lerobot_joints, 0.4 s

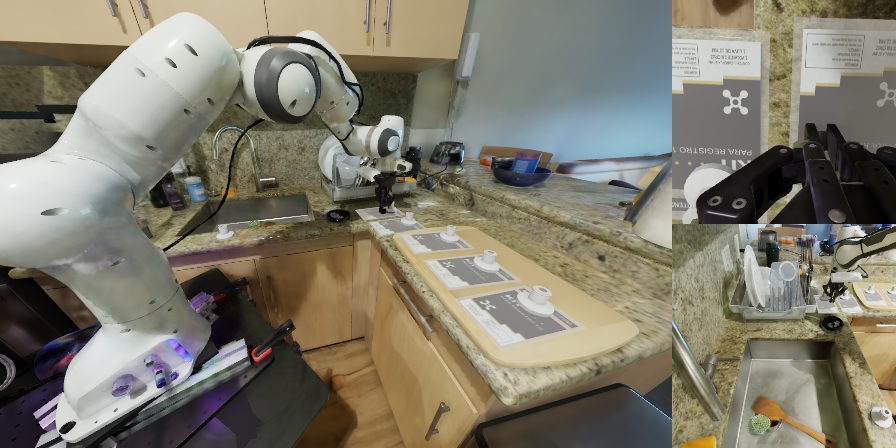R joints -15 49 14 -72 -12 119 32, 742 -68 195, -2 1 -100, 55 84 -1, 10. Camera 41 -440 534, 66 60 -46, 66 -75 -2
{"j1.pos": -15.0, "j2.pos": 49.3, "j3.pos": 14.2, "j4.pos": -72.5, "j5.pos": -11.9, "j6.pos": 119.1, "j7.pos": 32.1, "grip.pos": 11}

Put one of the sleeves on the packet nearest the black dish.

{"j1.pos": -14.8, "j2.pos": 49.2, "j3.pos": 13.5, "j4.pos": -73.0, "j5.pos": -11.6, "j6.pos": 121.0, "j7.pos": 32.7, "grip.pos": 0}
